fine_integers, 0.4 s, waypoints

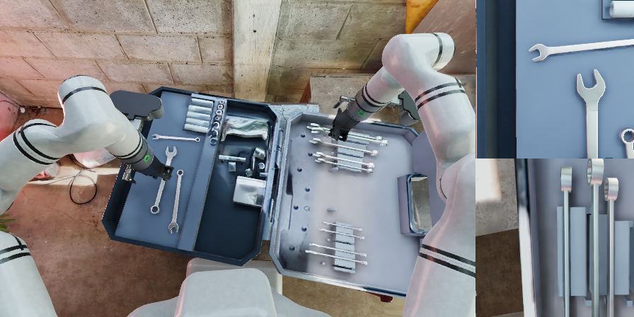R 457 -266 57, 5 7 -100, -98 17 -4, 5. L 322 191 77, 0 0 -100, -17 -99 0, 21. Camera 152 0 705, 33 -1 -94, 1 -100 1
45715,-26565,5729,-19733,23380,293,463,32157,19076,7738,-31290,2623,59,2058

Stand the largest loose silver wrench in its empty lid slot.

45665,-26455,4758,-19733,23411,300,0,32225,18966,6397,-31291,2636,47,1989
